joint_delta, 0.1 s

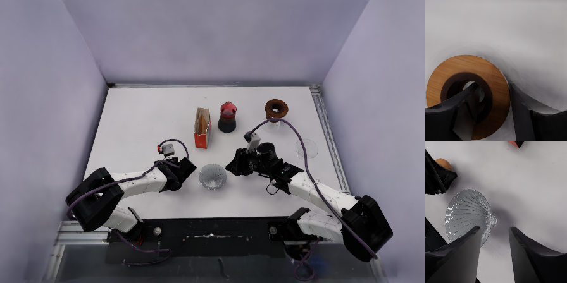R joints 35 65 30 2 -15 27, 227 -68 116, 51 69 -51, 47 -72 -51, 34. L joints -47 83 33 -24 -46 -56, 235 201 22, 67 34 -67, 34 -93 -14, 36. Camera -164 13 953, 51 -1 -86, -1 -100 0

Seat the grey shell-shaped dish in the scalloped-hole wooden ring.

R515512489530502520499 L500500494499500499464
